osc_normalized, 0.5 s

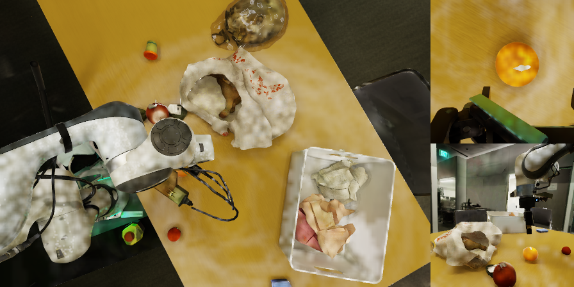R 344 25 146, -13 -9 -99, -55 84 0, 85. Camera 444 -5 886, 3 6 -100, 94 -35 1

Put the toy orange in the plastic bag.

[-0.077, -0.059, -0.539, 0.000, 0.000, 0.000, -0.94]
